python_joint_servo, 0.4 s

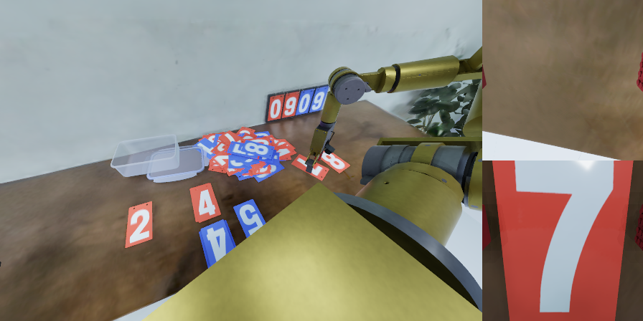R joints 54 26 -53 -121 -68 -83 30, 234 -543 15, -12 0 -99, -24 97 3, 80. L joints -143 -81 108 -106 -41 150 -42, 439 437 105, 0 0 -100, -1 -100 0, 83. Torso joints 322. Base. Head -35 48. Camera 51 -34 557, 54 -38 -75, -59 -81 0
right.servo_j([0.945, 0.456, -0.920, -2.118, -1.187, -1.446, 0.530])
right.gripper.move(0.080)
left.servo_j([-2.488, -1.421, 1.886, -1.852, -0.723, 2.618, -0.727])
left.gripper.move(0.083)
torso.move(0.322)
base.move(0.000, 0.000, 0.000)
head.move(-0.611, 0.836)

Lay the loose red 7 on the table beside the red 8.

right.servo_j([0.961, 0.456, -0.919, -2.116, -1.170, -1.462, 0.527])
right.gripper.move(0.083)
head.move(-0.611, 0.834)
